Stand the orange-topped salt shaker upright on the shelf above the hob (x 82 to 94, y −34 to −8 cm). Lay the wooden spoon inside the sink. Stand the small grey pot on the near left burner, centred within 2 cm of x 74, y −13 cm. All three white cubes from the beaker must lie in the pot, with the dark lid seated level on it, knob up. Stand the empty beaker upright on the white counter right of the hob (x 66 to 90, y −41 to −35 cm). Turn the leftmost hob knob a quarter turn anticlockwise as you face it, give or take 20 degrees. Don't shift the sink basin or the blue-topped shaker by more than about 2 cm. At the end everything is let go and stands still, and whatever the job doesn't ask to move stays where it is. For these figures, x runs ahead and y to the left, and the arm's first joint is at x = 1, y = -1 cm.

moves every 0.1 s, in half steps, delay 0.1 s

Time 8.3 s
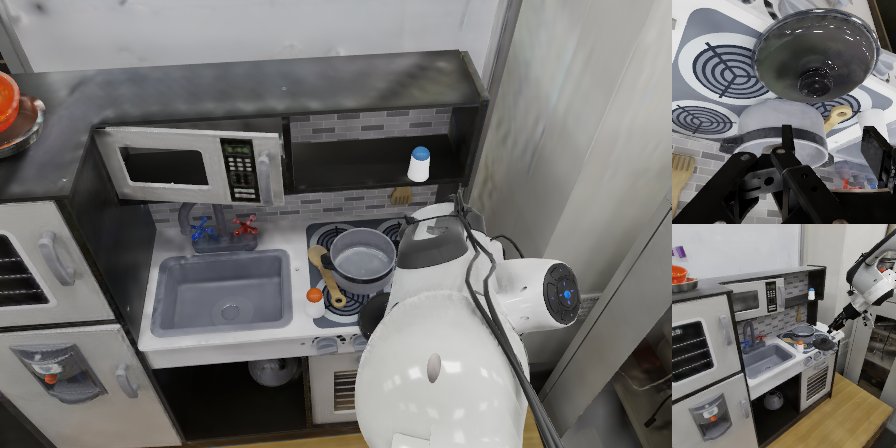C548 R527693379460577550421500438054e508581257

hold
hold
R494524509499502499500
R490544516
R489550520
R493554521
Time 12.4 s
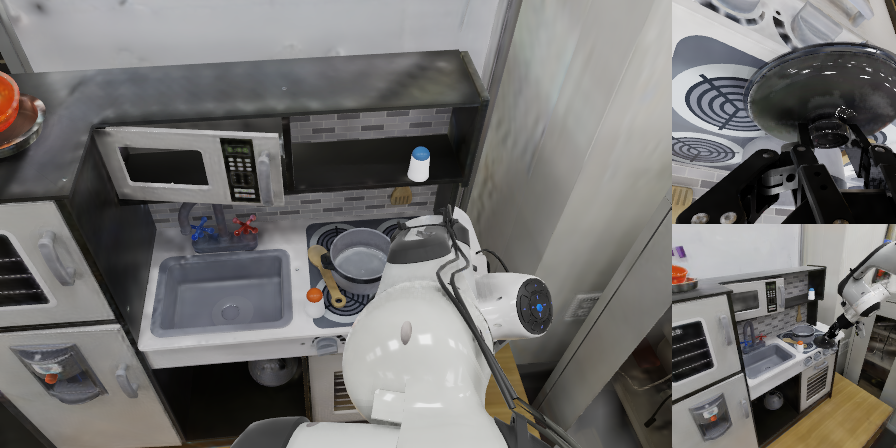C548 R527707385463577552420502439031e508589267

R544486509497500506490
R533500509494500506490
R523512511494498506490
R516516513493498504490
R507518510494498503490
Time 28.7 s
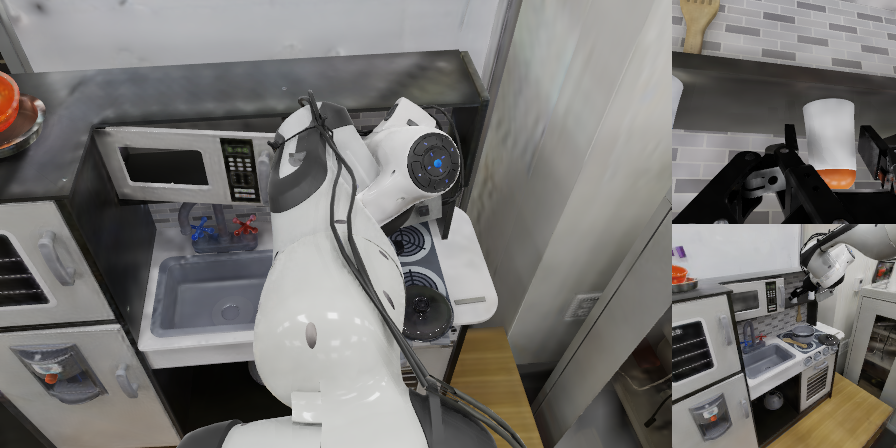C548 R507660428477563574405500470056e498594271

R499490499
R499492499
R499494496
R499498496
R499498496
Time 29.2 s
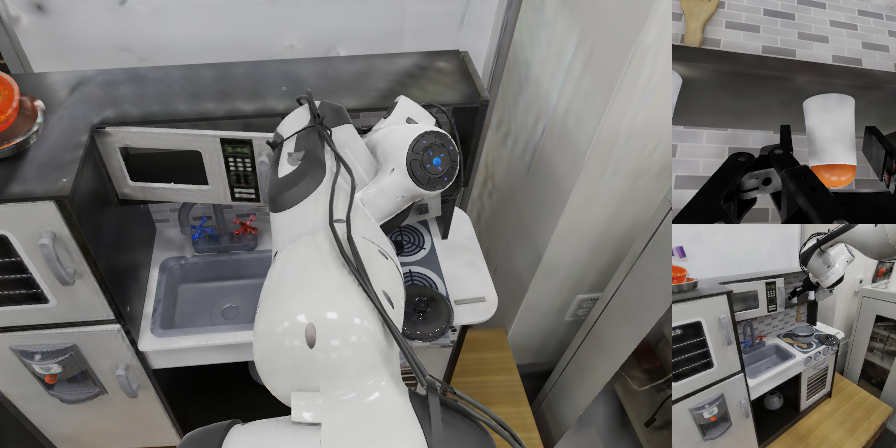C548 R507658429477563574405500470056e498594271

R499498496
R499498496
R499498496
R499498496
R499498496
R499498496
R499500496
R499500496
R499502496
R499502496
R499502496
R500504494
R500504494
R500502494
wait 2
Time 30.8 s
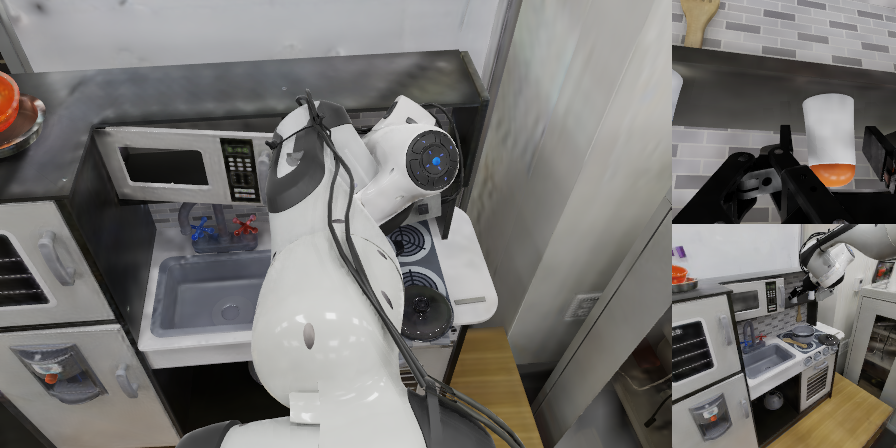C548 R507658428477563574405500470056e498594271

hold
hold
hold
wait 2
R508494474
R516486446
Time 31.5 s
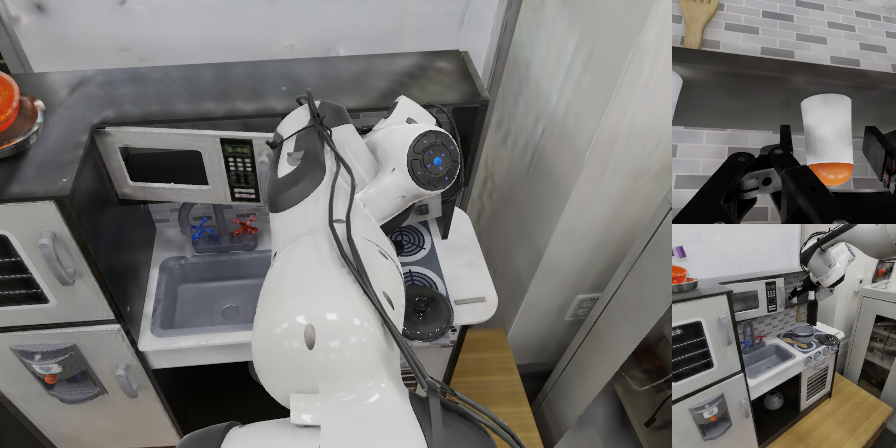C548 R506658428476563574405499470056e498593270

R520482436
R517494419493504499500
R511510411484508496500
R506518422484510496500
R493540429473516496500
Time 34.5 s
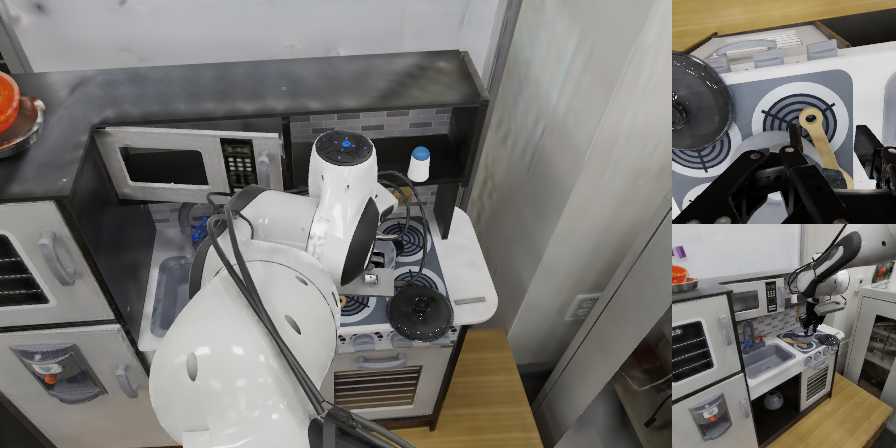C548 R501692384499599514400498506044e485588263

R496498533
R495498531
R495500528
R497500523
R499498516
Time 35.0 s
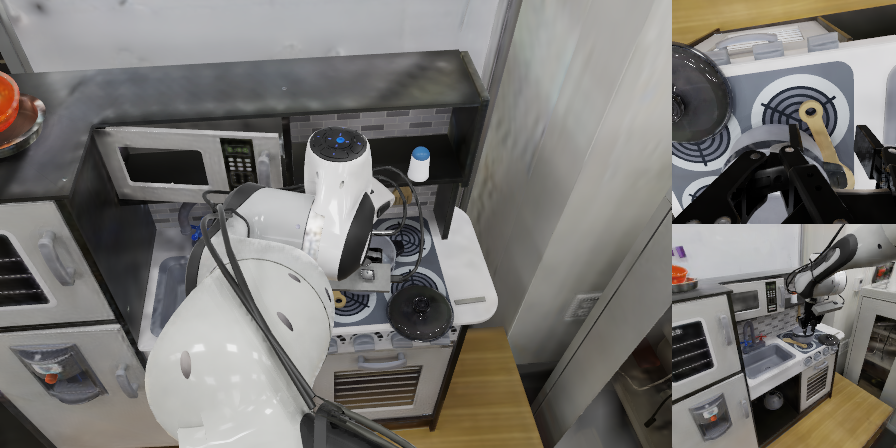C548 R501692387501599515400500507044e485590264

R502496507
R501496501
R500496497
R500498494
R500498494
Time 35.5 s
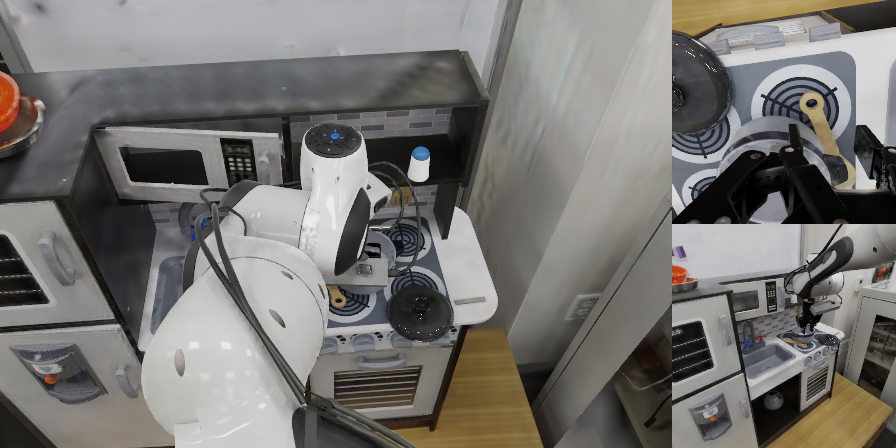C548 R501692388502599515400501507044e484591265

R499498496
R499498496
R499498496
R499498496
R499498496
R499498496
R499498496
R499498496
R499498496
R499500496
R499500496
R499502496
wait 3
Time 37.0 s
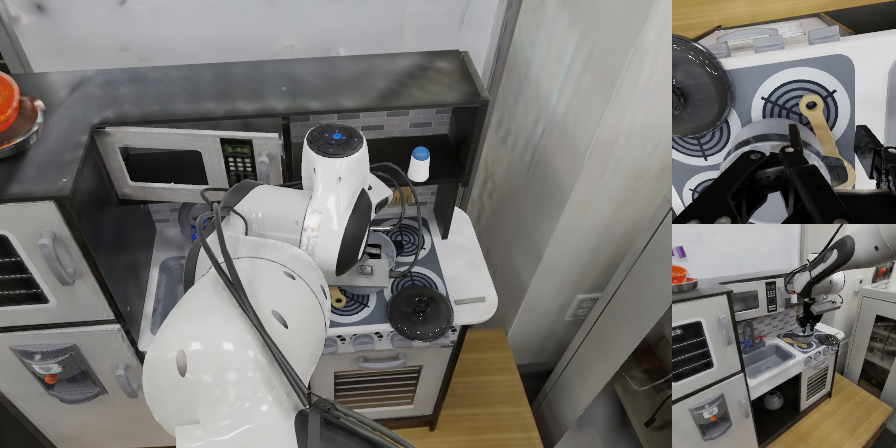C548 R501692387501599515400500507044e484591265

hold
hold
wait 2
R503522508
R504544513
R506564517503498500500
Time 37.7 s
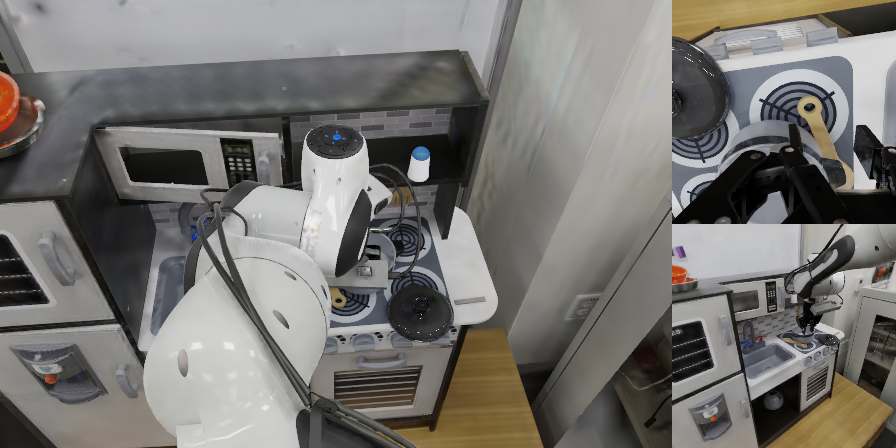C548 R500693387501599514400500507044e484591266

R507580524
R506588528504496499500
R505586530504494499500
R506568528
R505556527
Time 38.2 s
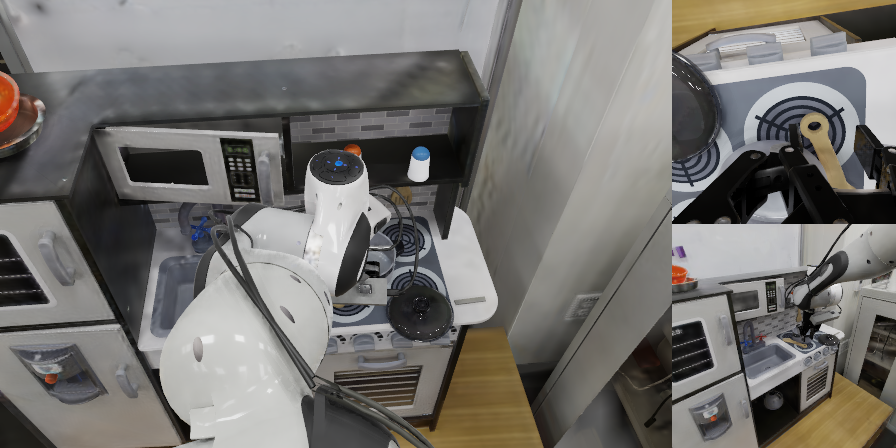C548 R501704388501599514400500506044e484595269

R505546527
R503534528
R503534528
R503534528
R503534528
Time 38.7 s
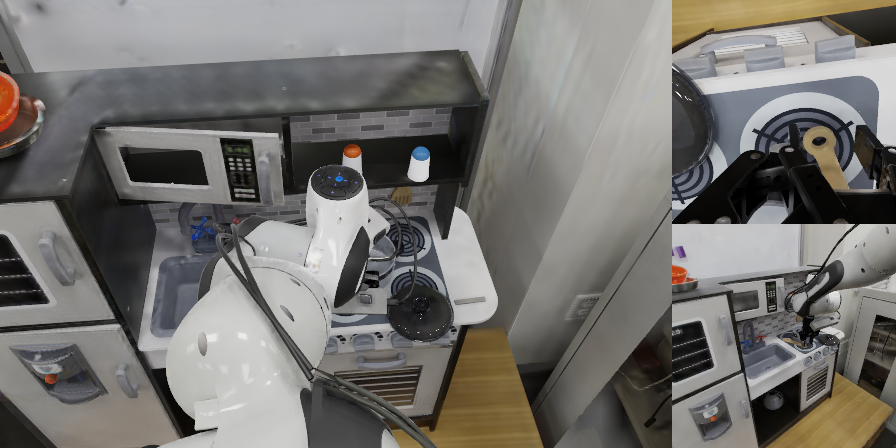C548 R501710388501599514400500505044e484597271

R503536528
R503536528
R503536528
R503532528
R505526527
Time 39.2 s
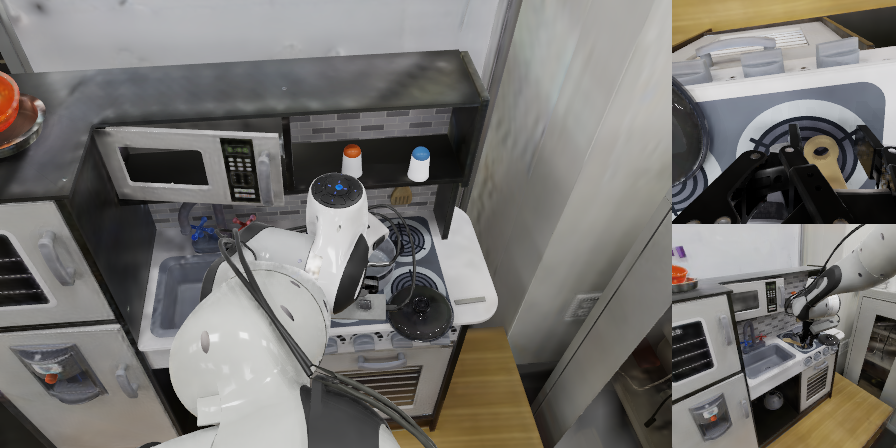C548 R501714388501599514400500505044e484599272

R505520527
R505516527
R503514528
R505514527
R505516524
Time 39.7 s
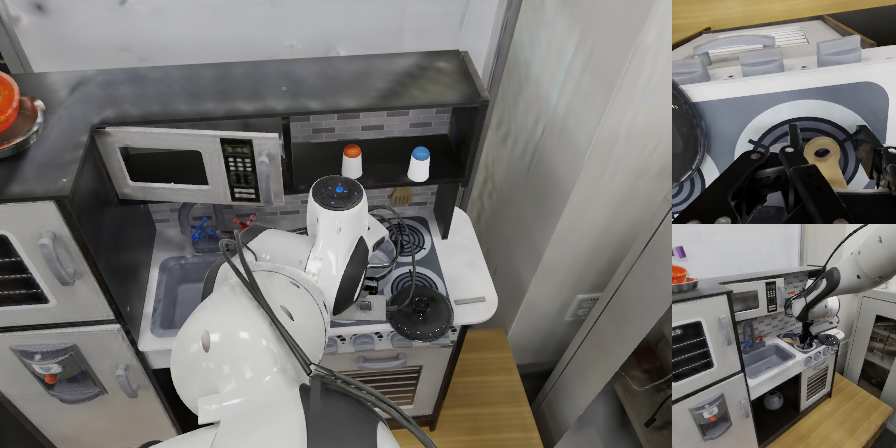C548 R501715389500599515400500505044e484600273

R504512515
R504508510
R500500500
R500500500
hold
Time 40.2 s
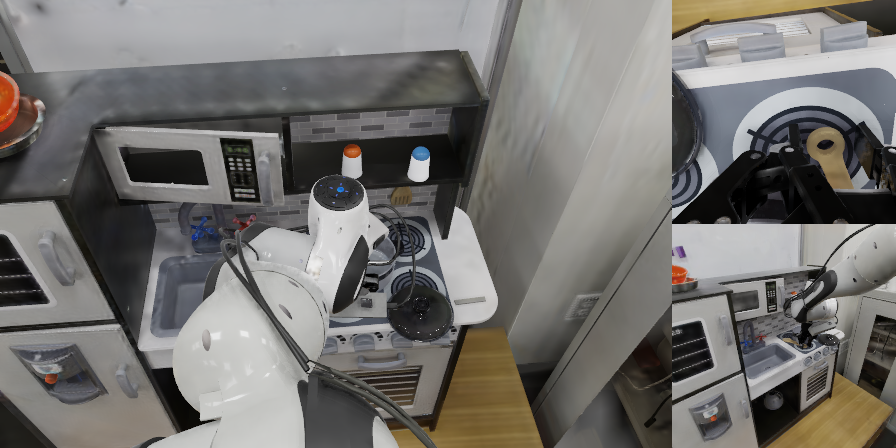C548 R501716392500599516400500504045e484602275

hold
R499500496
R499500496
R499500496
R499500496
R499500496
R500500494
R500500494
R500500494
R500500494
R500500494
R500500494
R500500494500500500460
R500500494500500500460
R501500496500500500460
R503504494499500501470
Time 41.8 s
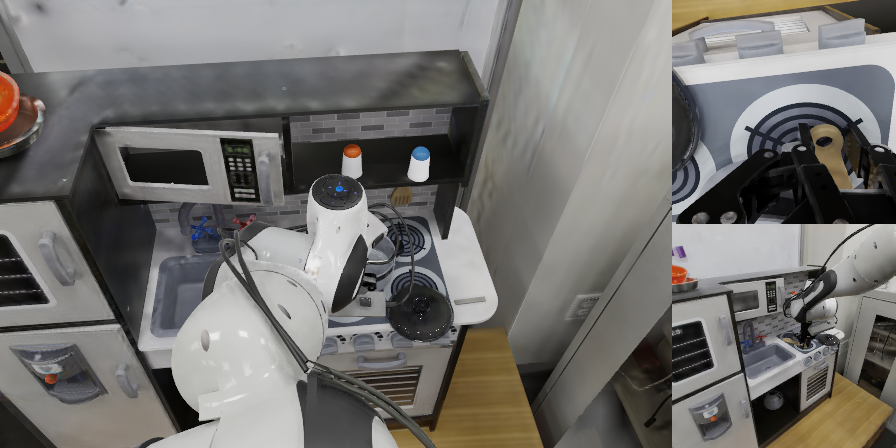C548 R501715392500599517400500504027e484602274

R504504493499500501473
R504504493499500501473
R504504493499500501473
R504504493
R504504493
R504504493
R504504493
R504504493
R503504494
R503504494
R503504494
R503504494
R503504494
R503504494
R503504494
R496490490
R488476486
R467462476
R447448468499498499490
R439446465504488493490
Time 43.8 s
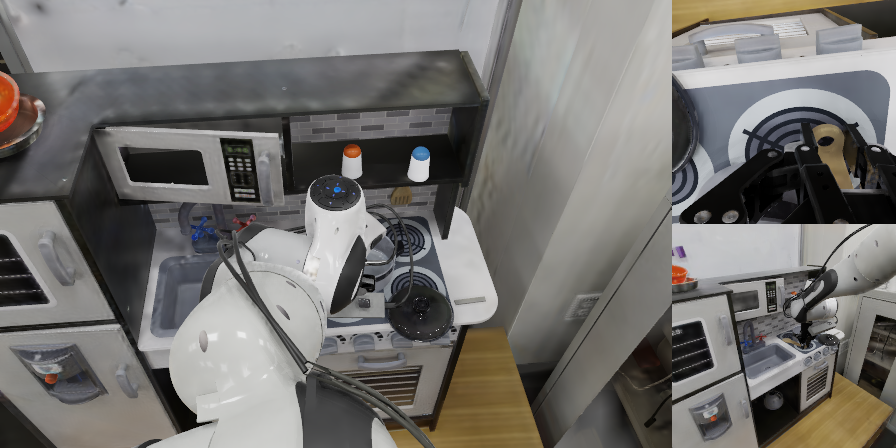C548 R499714390501599516400500503027e482600273

R442448465510478487490
R453458468515468481490
R463466469518460479490
R468472469517456477490
R473472471518452476490
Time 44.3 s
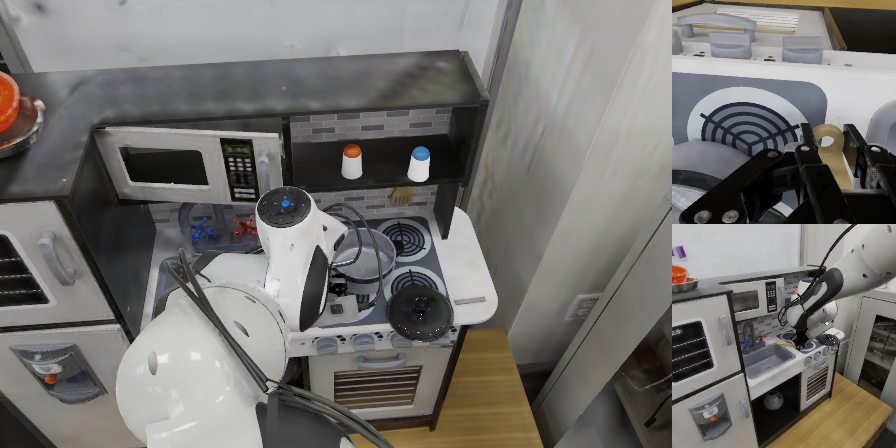C548 R488711386508597525402513483027e478594266

R473470474518452476490
R471468475518452476490
R469466481515450479490
R466466486515450479490
R463464498512448481490
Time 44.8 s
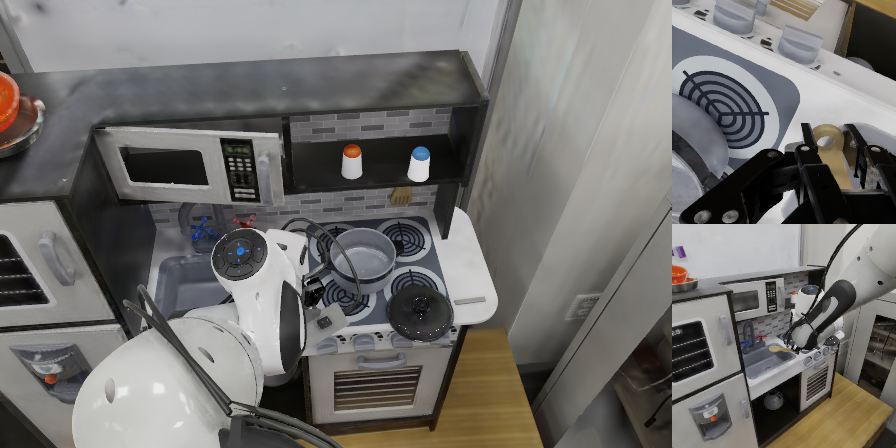C548 R482710382513592537414529459027e475591260

R460462506512446481490
R456462519508446483490
R451460528507446484490
R447460535505444486490
R448460542505444489490
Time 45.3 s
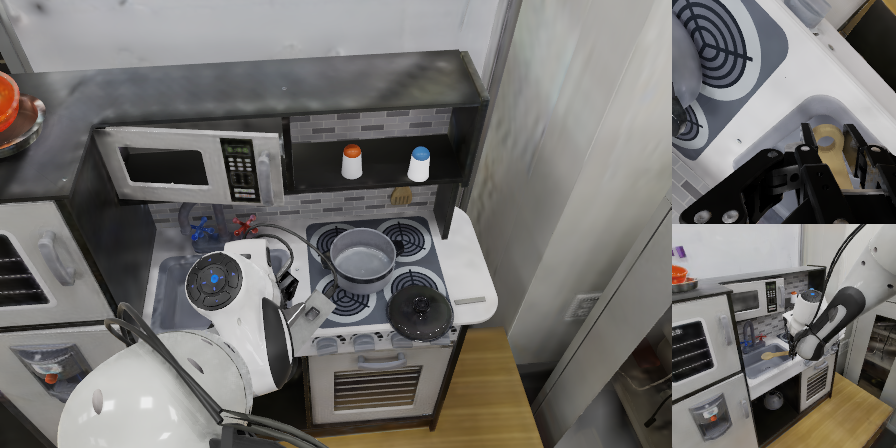C548 R472708382509588546439542433027e475590259

R453462552505446489490
R457466559505448489490
R466484567505458489490
R473502574506470491490
R483522578506482494490
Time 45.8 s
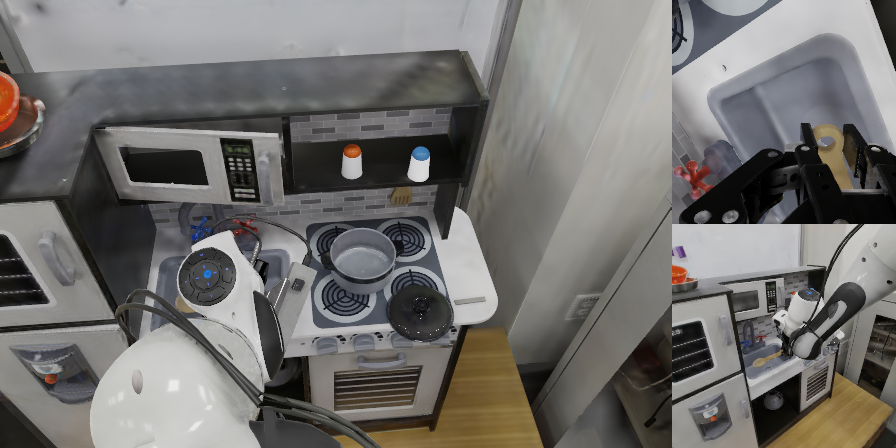C548 R463706387501587549463546419027e479590262

R488540584504490496490
R493548588504496499490
R494552589
R496548588
R495540582
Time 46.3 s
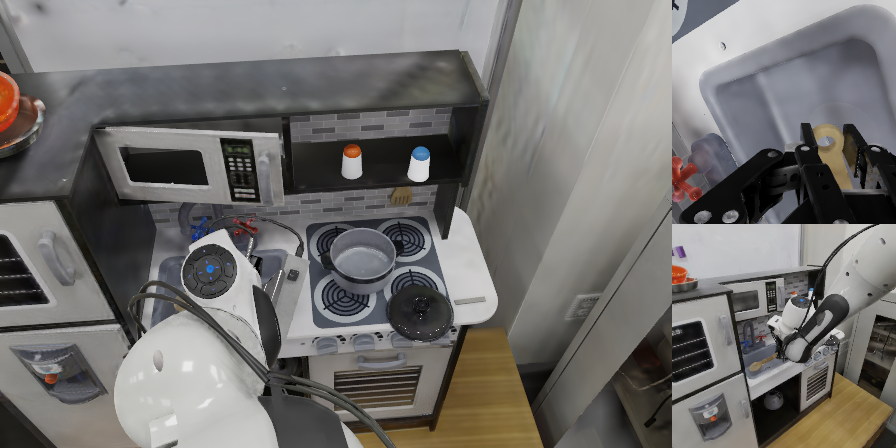C548 R460715395500587549469546417027e478599270

R497532575
R498518562
R498512557
R499508552
R499508550
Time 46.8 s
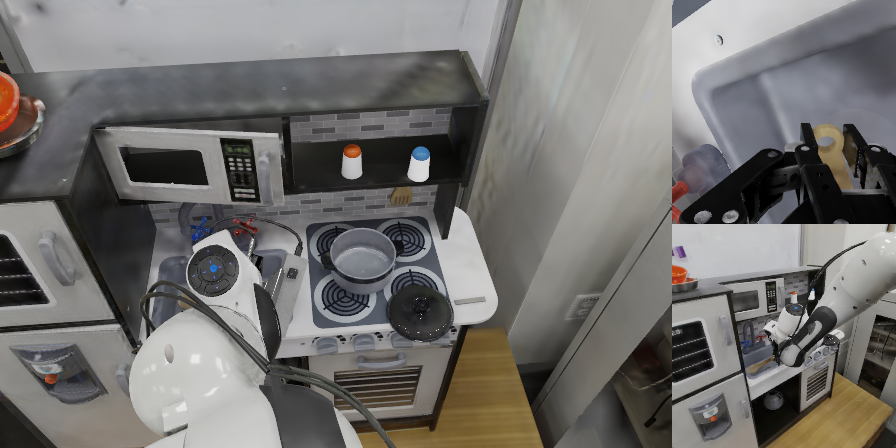C548 R460721401500587550470547417027e478606275

R501508548
R501510545
R502510544
R501508542
R502504538
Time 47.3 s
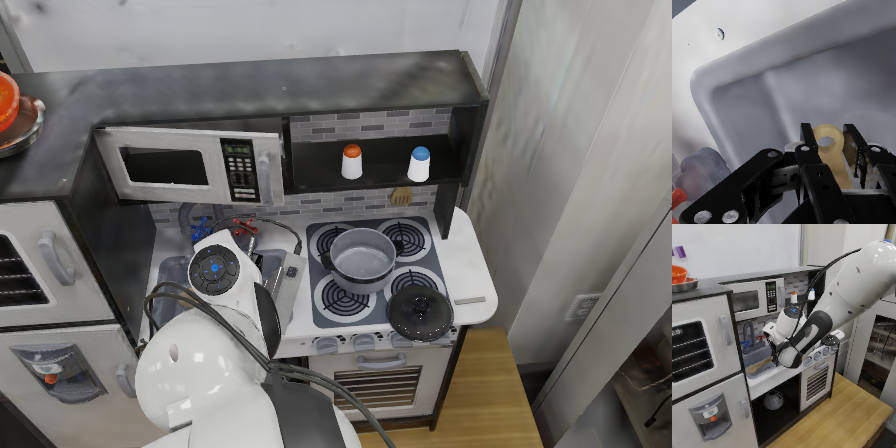C548 R459724404500586550470548418027e477609277

R503498534
R503496531
R503494528
R502494524
R500496517
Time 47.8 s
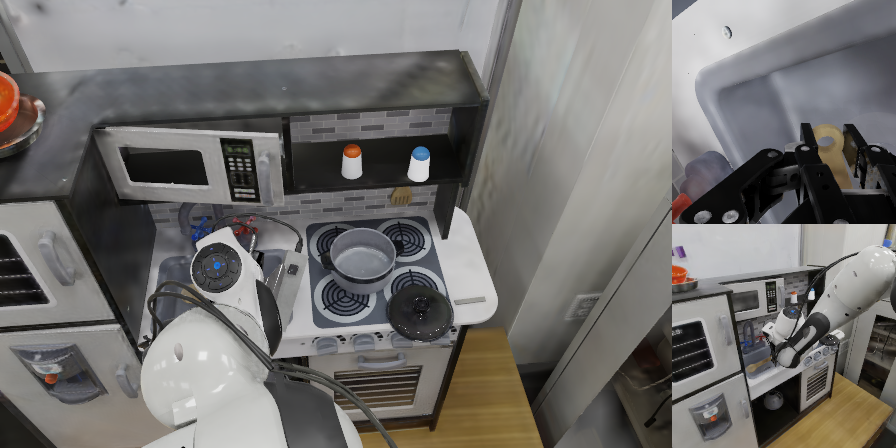C548 R459724406500586551469548418027e478611278

R499498510499500499514
R497498503499498499511
R497500500500498500511
hold
hold
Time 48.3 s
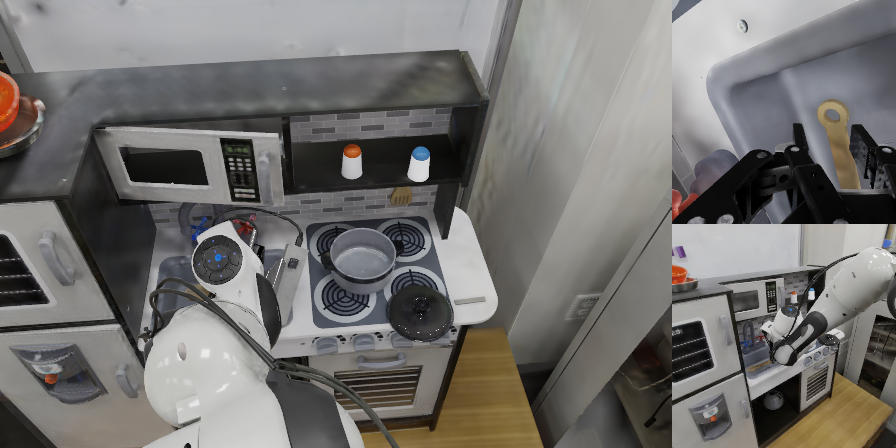C548 R459724408499586551470548418038e478613279

R503500497
hold
hold
hold
hold
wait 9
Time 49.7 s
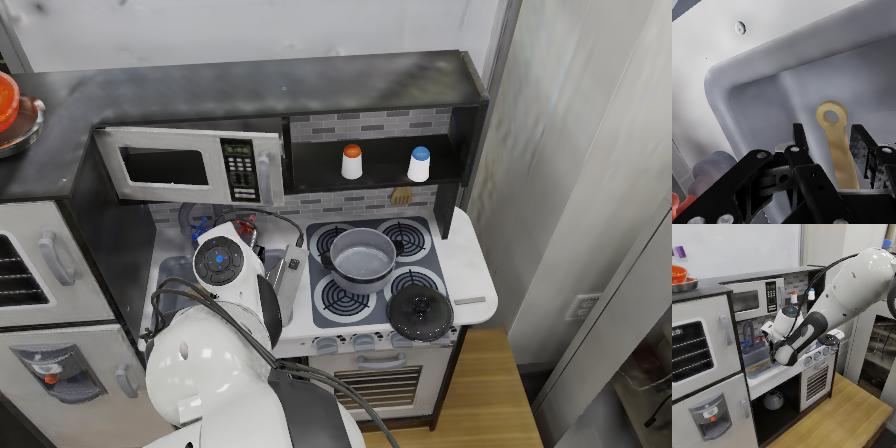C548 R459724408499586551470548418038e478613279

hold
hold
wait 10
R503474477
R506448456
R512414428
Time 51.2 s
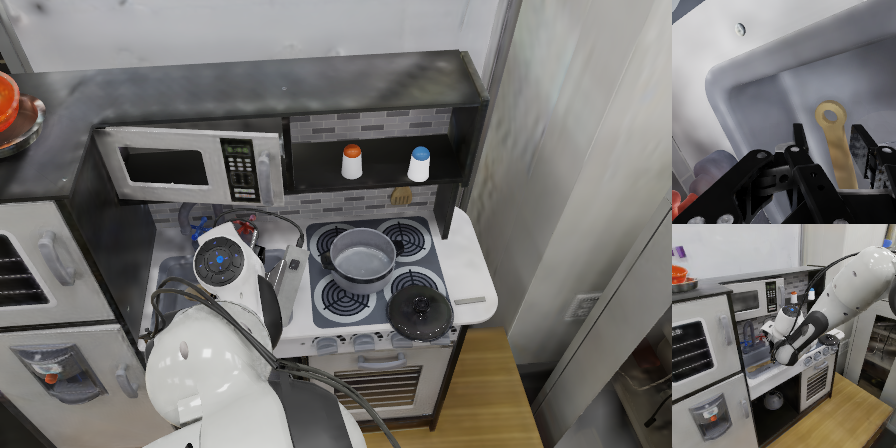C548 R460722407499586551469548418038e479609277

R514392405
R537386393494502503500
R558390389490504507500
R584418408485506513500
R598446428479508519500
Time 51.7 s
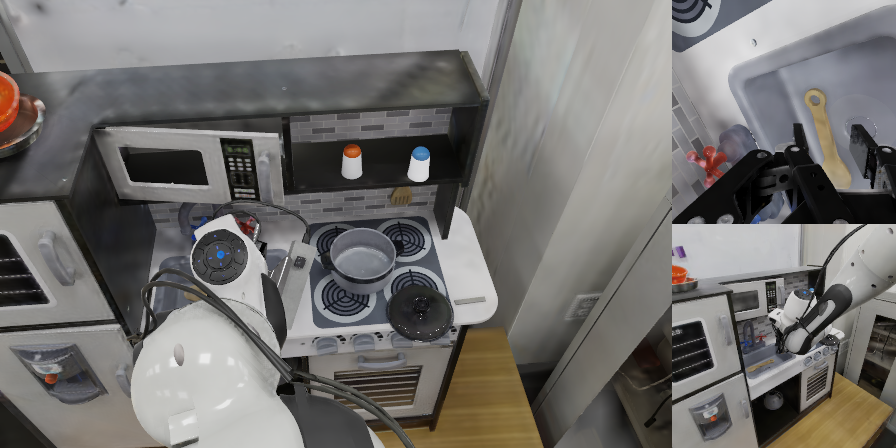C548 R463705395497586550468547418038e483594267

R604468448478508523500
R576484468483506517500
R570486482483508517500
R566486489480508520500
R573482493478510526500
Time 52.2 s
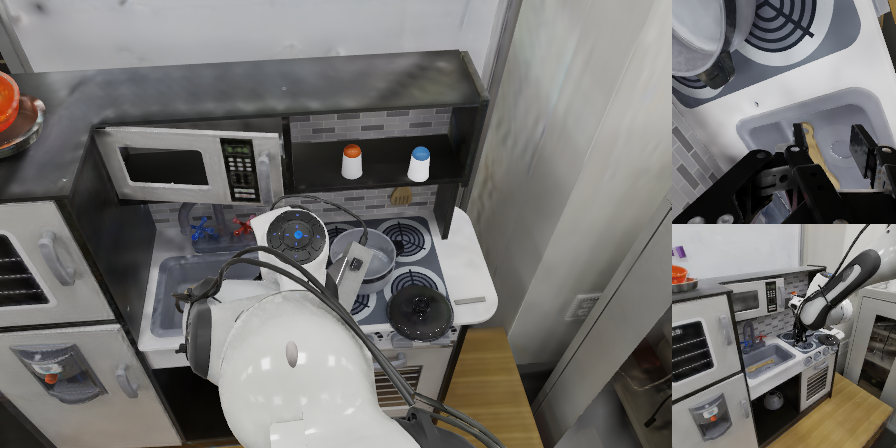C548 R480699386489590541460534415038e498584261

R559482502483508520500
R563472522483508520500
R560468533480510520500
R560466542479510522500
R550472543482508519500
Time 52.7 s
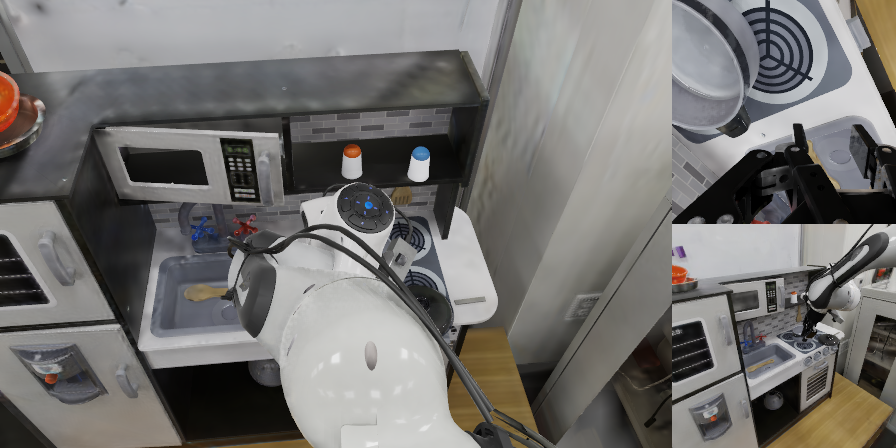C548 R493695385481593531452519414038e505583260

R543480550485508516500
R533490555486508514500
R529496556487508513500
R528498555489508511500
R526500551489508511500
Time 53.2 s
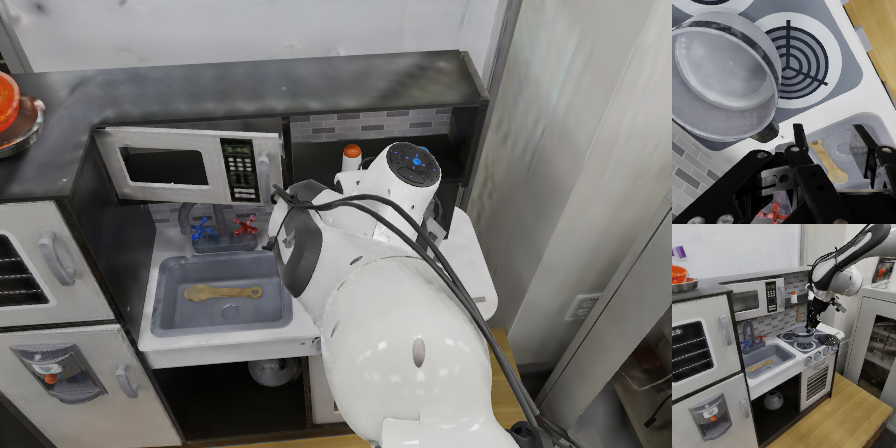C548 R501689389474594524449508414038e509585262

R522502546490510510500
R520502542492510509500
R519502541490510507500
R519502538490510507500
R520502539490510507500
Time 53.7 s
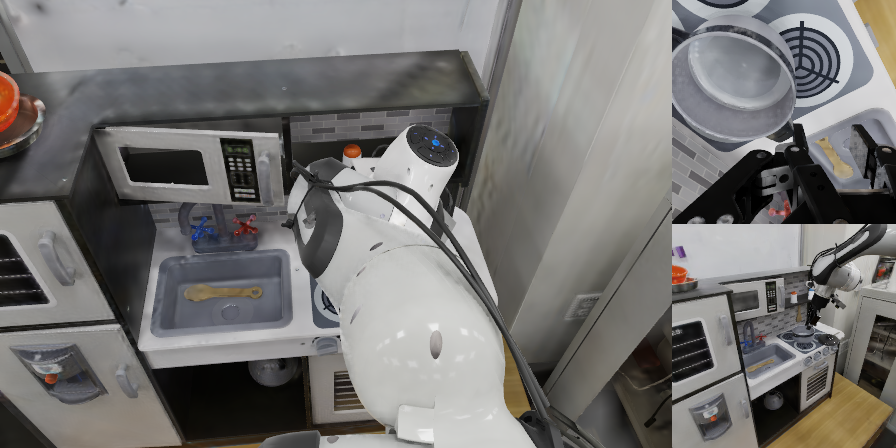C548 R504687392472593521448503415038e511588265

R517506534492510506500
R515508531493508504500
R510510527494508503500
R509510523494508503500
R509510523494508503500
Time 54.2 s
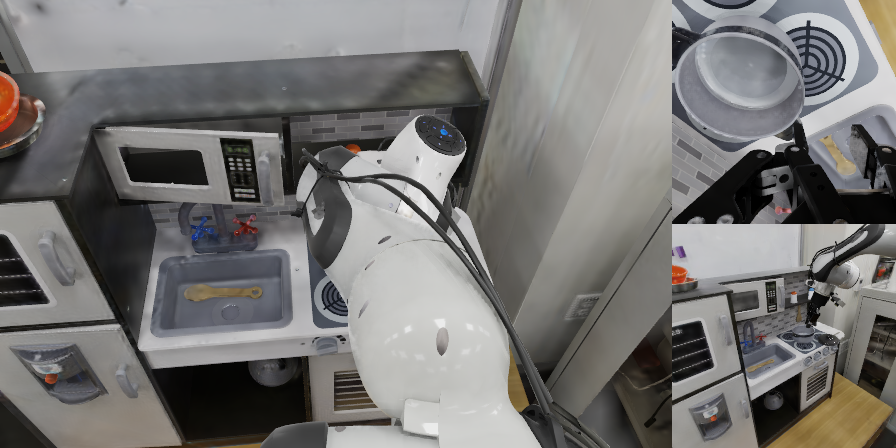C548 R505686394471593520447502415038e512590267

R509510520494508503500
R509508523497506503500
R505502521
R500494517
R499490510
